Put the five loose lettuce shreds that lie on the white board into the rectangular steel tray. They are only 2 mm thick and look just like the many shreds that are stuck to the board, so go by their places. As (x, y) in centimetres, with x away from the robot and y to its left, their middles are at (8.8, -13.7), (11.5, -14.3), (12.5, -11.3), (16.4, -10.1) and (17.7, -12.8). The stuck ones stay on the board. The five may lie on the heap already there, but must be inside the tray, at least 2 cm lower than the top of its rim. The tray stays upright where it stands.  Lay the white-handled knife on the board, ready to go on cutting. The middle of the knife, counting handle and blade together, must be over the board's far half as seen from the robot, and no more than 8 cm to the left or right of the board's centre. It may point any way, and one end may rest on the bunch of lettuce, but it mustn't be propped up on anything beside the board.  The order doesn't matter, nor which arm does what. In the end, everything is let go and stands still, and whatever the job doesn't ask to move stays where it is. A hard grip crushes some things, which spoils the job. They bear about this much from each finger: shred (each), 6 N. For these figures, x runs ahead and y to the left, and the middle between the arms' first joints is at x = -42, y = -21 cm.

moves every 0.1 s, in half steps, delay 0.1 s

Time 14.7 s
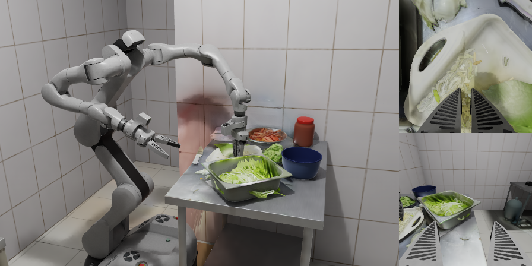C520 R470665630588535468466501406119e325615704 L546706700501600501457499590020e506569756

hold
hold
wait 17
L500502500498502501488
L500502500498502501488
L500502500500500500495
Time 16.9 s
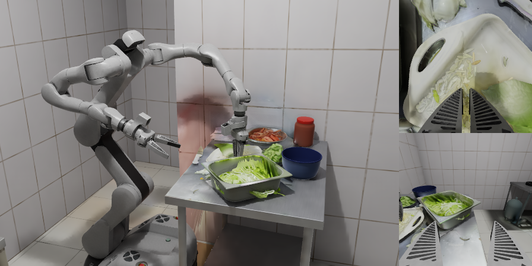C520 R470665630588535468466501406119e325615704 L546706700501600501458499591014e506569755

hold
hold
hold
L499468492497498497500
L502436482493496492500
L509410461490496489500
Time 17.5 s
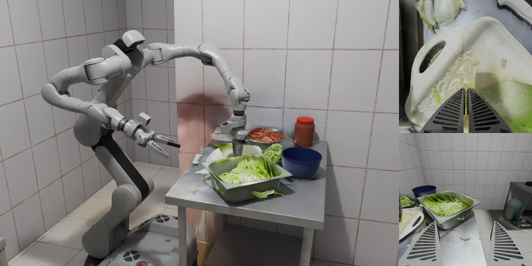C520 R470665630588535468466501406119e325615704 L545703699502600500457501590006e506567756

L512402445488496489500
L513412428488496489500
L513422417487494488500
L510432409487494488500
L510438407490496489500e491490474
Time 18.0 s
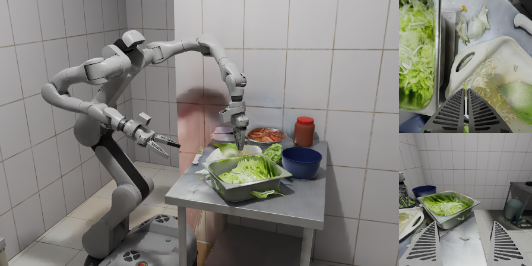C520 R470665630588535468466501406119e325615704 L547683683511599490454514588006e503555757

L511440405490496491500e491496467
L509448412490496491500
L510448414490498491500
L507446413490496491500
L505466447494498496500
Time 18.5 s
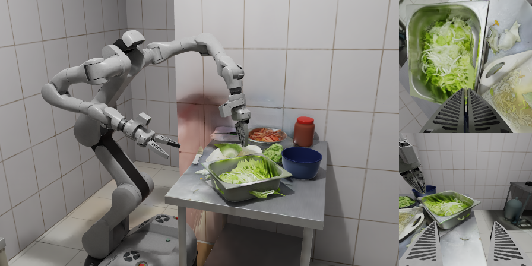C520 R470665630588535468466501406119e325615704 L550668660520596482453525584006e500553749

L500488481
L499496496
L494498496
L496498495
L497498497
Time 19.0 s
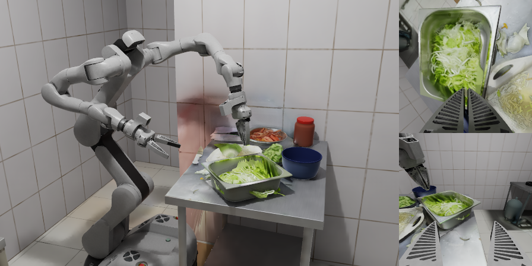C520 R470665630588535468466501406119e325615704 L551666656521596481453527584006e499553746

hold
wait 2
L505528490
L510556480
L507550483
L505554483
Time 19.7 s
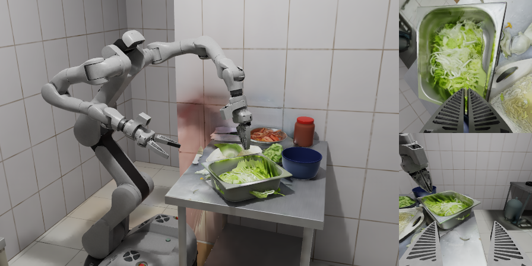C520 R470665630588535468466501406119e325615704 L551671653521596480452527584006e499558742

L512564481
L507564485
L504564488
L507570489
L504550492501500497515
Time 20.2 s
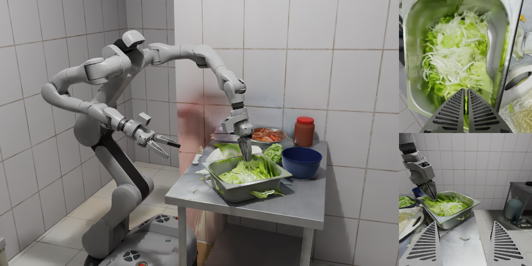C520 R470665630588535468466501406119e325615704 L553685649521596480452528583006e498567736

L499524498501500497515
L504506501499500498509e503510503
L505502502
L505462515
L506420523
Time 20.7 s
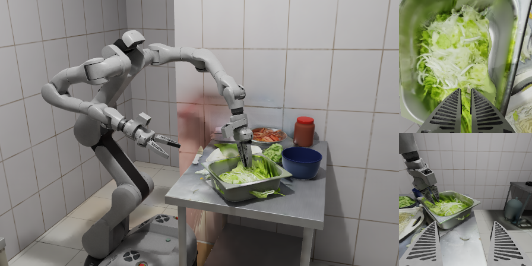C520 R470665630588535468466501406119e325615704 L552689649521596480453528584020e498570735

L517420541506506498500
L519444559511514500500
L514470546508512499500
L516486550508514499500e511488532
L513498566511520500500
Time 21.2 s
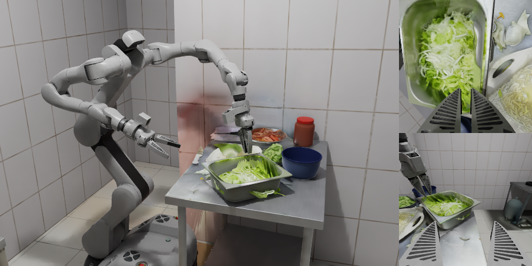C520 R470665630588535468466501406119e325615704 L554676659518597484460522589020e500561743

L513502572511520502500
L513508574513522502500
L513512574515524501500
L514512569513522502500
L514524563511520502500
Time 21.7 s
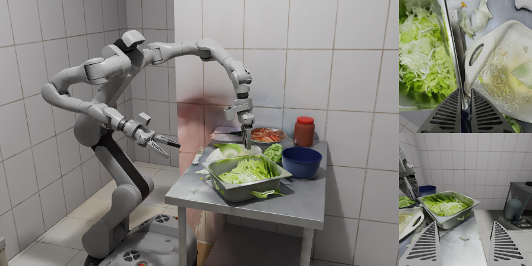C520 R470665630588535468466501406119e325615704 L555678675514599491476512596020e503560750

L514538563514518504500
L507538550511514502500e498516484
L504550535507508502500e498520482
L505554521503502503500
L504562522
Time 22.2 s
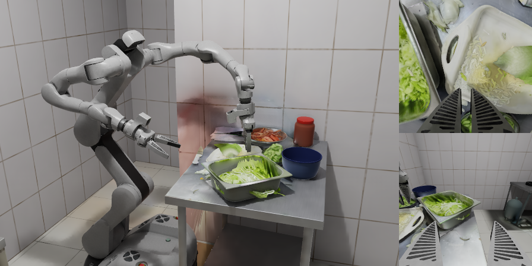C520 R470665630588535468466501406119e325615704 L558688689510599499489502599020e503564749

L502550518
L501542510503500501500
L505540507
L499538504503502501500
L499530504
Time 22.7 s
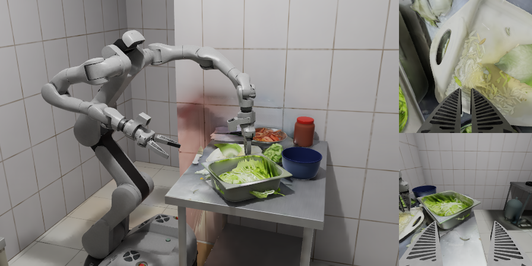C520 R470665630588535468466501406119e325615704 L558699692508600500489501599020e503572746

L501526504
L503522503e493518479
L503516503502500499500e491516480
L504502494
L501506497
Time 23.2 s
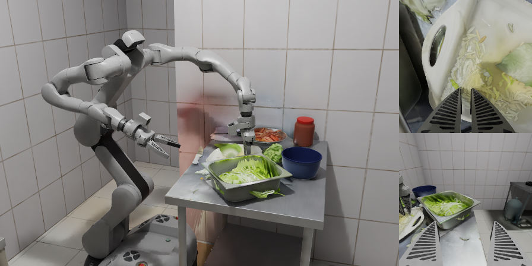C520 R470665630588535468466501406119e325615704 L558704692508600501489500599020e502576743

L500510500
L500508500
L502508499
L502508499
L503508501
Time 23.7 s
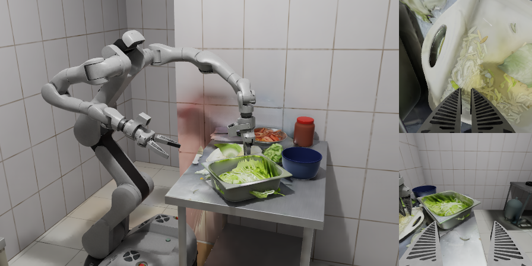C520 R470665630588535468466501406119e325615704 L558705692508600501489500599020e502577742

L504506501
L504504501
L503504503
L503504503
L503504503
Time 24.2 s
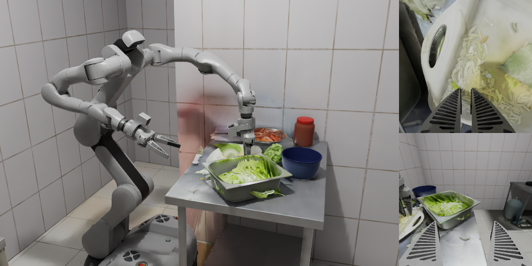C520 R470665630588535468466501406119e325615704 L558706692508600501489500599020e502578741

L503504503
L503504501
L503504503
L503504503
L503504503
L503504503
L503504503
L503504503
L503504503502500499487
L503504503502500499487
L500502500500500500495
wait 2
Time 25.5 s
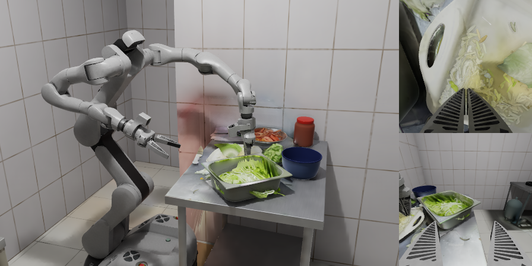C520 R470665630588535468466501406119e325615704 L558706692508600502489499599004e502578741

hold
L500470494497494497500
L499440490494488496500
L507410483493484492500
L506398475492482490500
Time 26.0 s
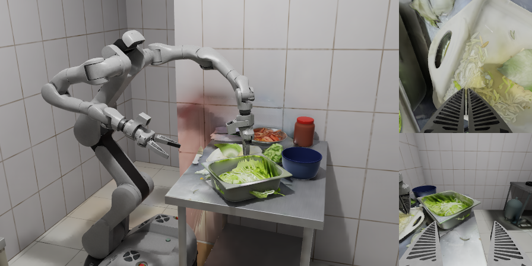C520 R470665630588535468466501406119e325615704 L556699690509600499484502599004e503571745

L502402457488478491500
L500412445487476492500
L496426434485478493500
L492434424485478493500
L488440419485480495500
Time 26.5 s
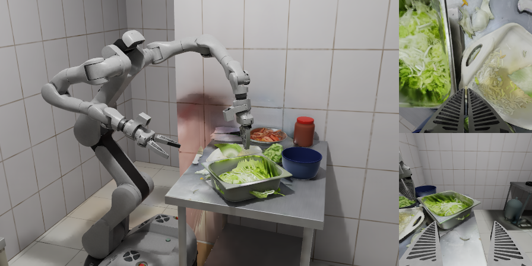C520 R470665630588535468466501406119e325615704 L554678676515598490467515593004e501556750

L487444415485480495500
L486448420486480496500
L486450424486482496500e489494481
L497470455492490496500e496500489
L501498491
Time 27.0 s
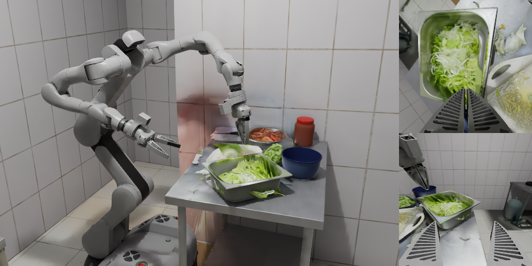C520 R470665630588535468466501406119e325615704 L550664656521596480453527584004e498551746

L503502503
L505500502
L505500502
L505500502
hold
hold
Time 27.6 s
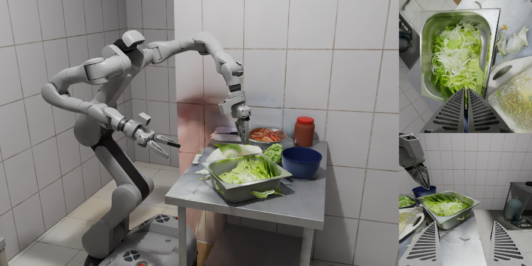C520 R470665630588535468466501406119e325615704 L550665656521596480453528584004e498552745

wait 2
L505528490
L508556480
L502554482
L500556483
L505564479
L502566480
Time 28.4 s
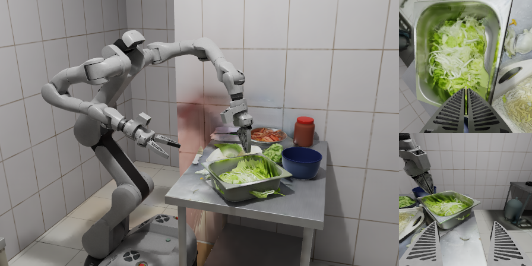C520 R470665630588535468466501406119e325615704 L553675652522596481452528583004e498560739

L498570484
L500574487
L495550493
L494522496501502502517
L499508496500502500517
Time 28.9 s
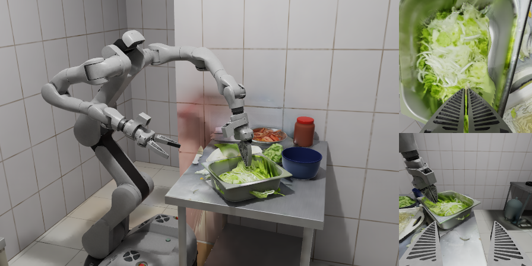C520 R470665630588535468466501406119e325615704 L554689649521596481452527583004e496570733

L497506499500500500510e505508507
L498504501e507506508
L494468513
L494426519
L496422536503504501500
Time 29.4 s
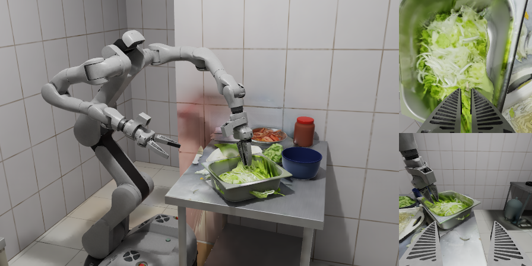C520 R470665630588535468466501406119e325615704 L552686650521596481453527584020e498569736

L492444554506508504500
L487464553506508506500
L485482558506510506500
L481496566509512507500
L481500572512512509500
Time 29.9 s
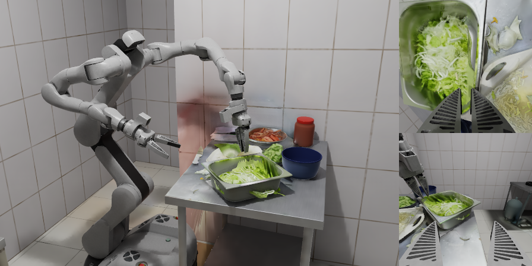C520 R470665630588535468466501406119e325615704 L549676663516598485457520588020e501558746

L490498544506508504500
L489504542506508504500
L483512559509512507500
L481516571512514509500
L483526565509512507500
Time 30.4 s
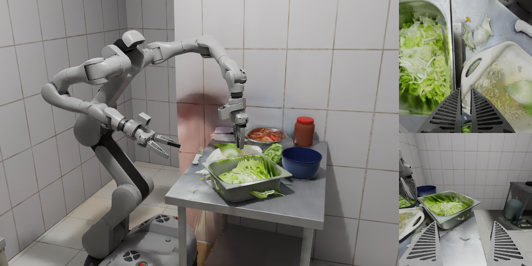C520 R470665630588535468466501406119e325615704 L545678678509599492464511593020e503557753

L483538559509510507500
L483544555509510507500
L483558542506506506500e502516495
L487566528504502505500e504524488
L490556514
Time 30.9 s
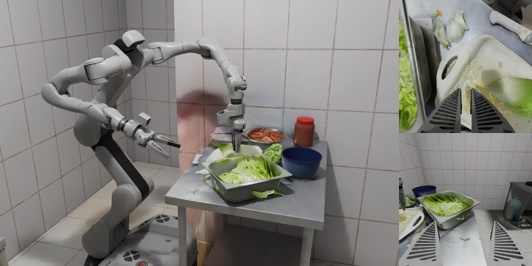C520 R470665630588535468466501406119e325615704 L542689691504600499470502595020e504559756

L491544512501502504500
L494538508
L497536503
L494534502501500504500
L494528502
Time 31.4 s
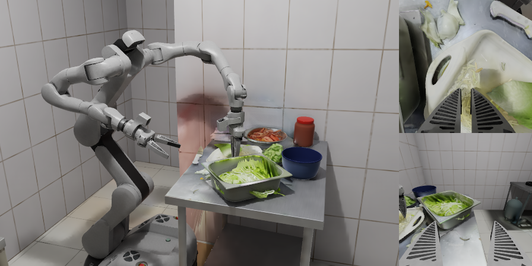C520 R470665630588535468466501406119e325615704 L542699693502600500470501595020e505565754

L494522500
L496518499e497506484
L498514501e497502484
L498506494
L497508497
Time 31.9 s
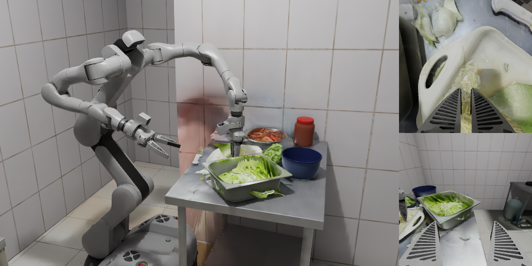C520 R470665630588535468466501406119e325615704 L542704694501600501470500595020e505568752

L496508499
L496508499
L497508499
L496508499
L496506499
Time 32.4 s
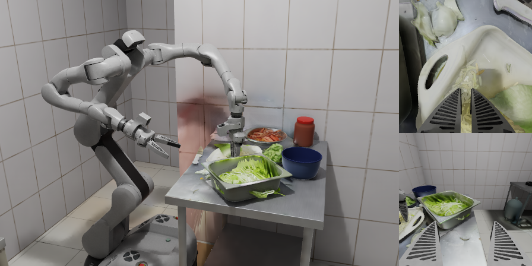C520 R470665630588535468466501406119e325615704 L542705693501600501470500595020e505569751

L497504499
L498504501
L498504501
L496504501
L496504501
L498504501
L496504501
L496504501
L496504501
L496504501
L496504501
L498504501
L496504501500502500489
L496504501500500500489
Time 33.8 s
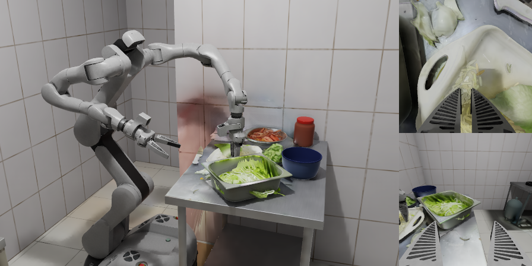C520 R470665630588535468466501406119e325615704 L542706693501600501470500596018e505569751

L497502499500500500494
L502500499
hold
hold
L500468494497496497500
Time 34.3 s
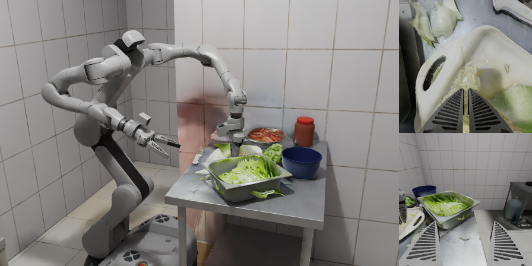C520 R470665630588535468466501406119e325615704 L541706693501600501471499596009e505569751

L502436487494492496500
L506412468491490493500
L509408459490490491500
L509414442488488489500
L509422431485486488500
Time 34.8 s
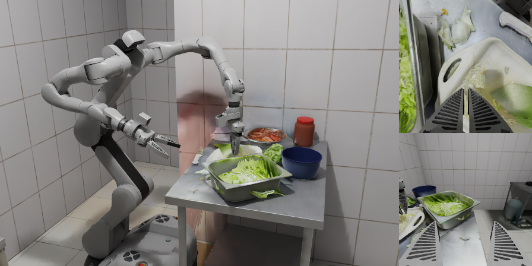C520 R470665630588535468466501406119e325615704 L542690686507600495464507593009e503558754

L509432423486488490500
L507440417488490491500
L508444414488490491500
L509446412488490491500e489500470
L508448416490490491500e489504468
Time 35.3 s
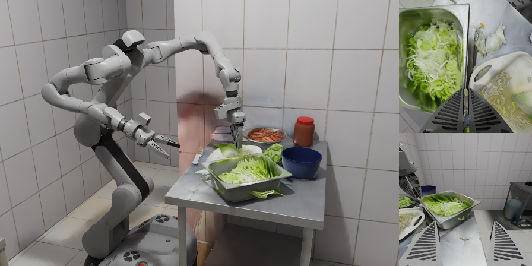C520 R470665630588535468466501406119e325615704 L544673666516597485456521587009e500551750

L506460426491490493500
L502478457494496496500
L499494485
hold
hold
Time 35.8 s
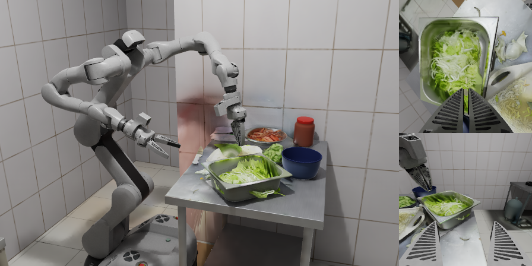C520 R470665630588535468466501406119e325615704 L545666654521596480453528584009e498552745

L504528488
L509556478
L503552484
L501554485
L506562481
L502562482
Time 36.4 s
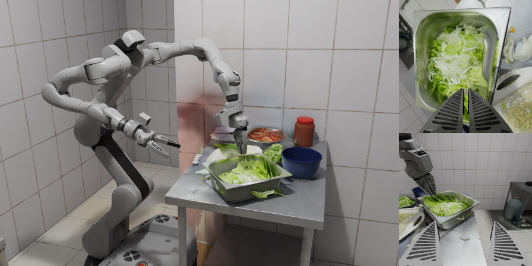C520 R470665630588535468466501406119e325615704 L548676650522596480452528583009e498560739

L499564485
L500570487
L495548493501500502512
L494522496501500502512
L497506499500502500508
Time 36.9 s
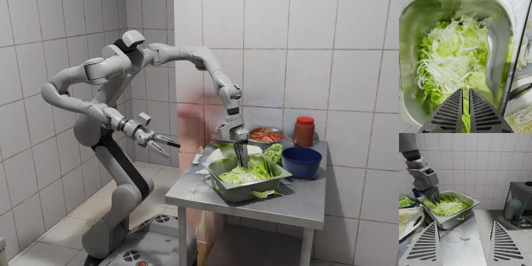C520 R470665630588535468466501406119e325615704 L548689647521596480452528583016e497569734

L496502499e504508505
L496464508
L494430519
L496422542503492503500
L490436563504486505500
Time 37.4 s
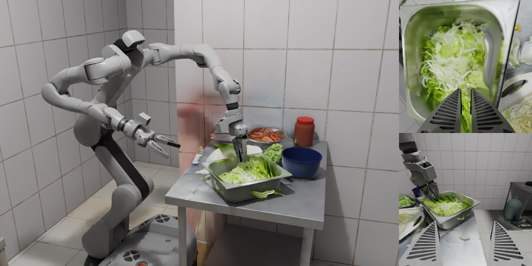C520 R470665630588535468466501406119e325615704 L547682649520596481452527584020e498565738

L487464572505484509500
L488484574506482511500
L488496568505482509500e516490545
L486500569505484509500e515492548
L483506572505484509500
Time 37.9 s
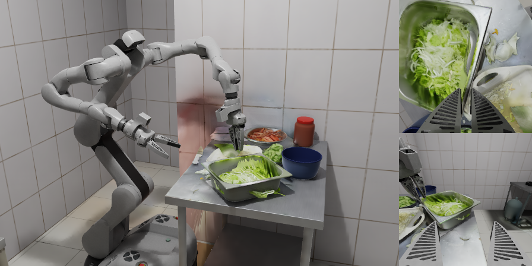C520 R470665630588535468466501406119e325615704 L543676666515598488439519577020e501557749

L484506574505484509500
L486510573506482511500
L485516571506480511500
L485518565506480511500
L487530558505486509500
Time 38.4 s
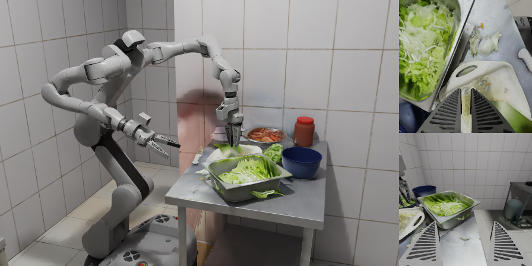C520 R470665630588535468466501406119e325615704 L539679683508600495426510567020e504556759

L486544556505490509500
L485544548505490509500
L489552536505494507500
L490562525
L492562520503500503500
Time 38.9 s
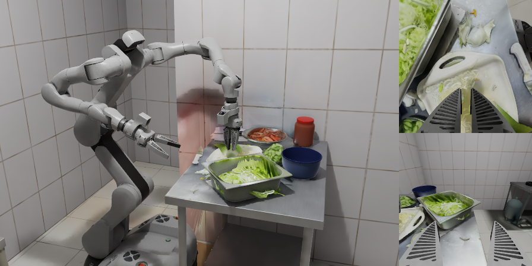C520 R470665630588535468466501406119e325615704 L536689694502600499421503561020e506560763

L494544513
L496536506
L499534503
L498532501501502502500
L498528501
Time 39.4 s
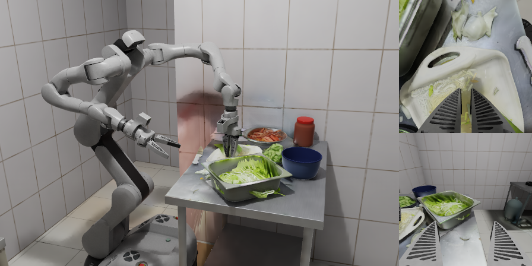C520 R470665630588535468466501406119e325615704 L536699697501600500421501561020e507566762

L498522501
L498518501501500502500
L500512500
L498512501
L496512501
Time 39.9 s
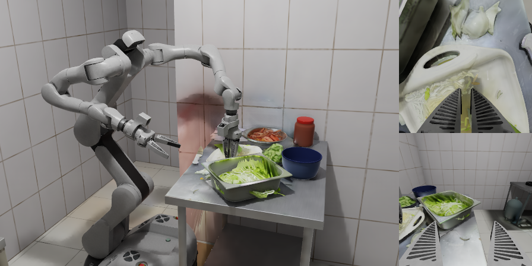C520 R470665630588535468466501406119e325615704 L536704697500600501421500561020e507569760

L498510501
L500508500
L500508500
L500508500
L500506500
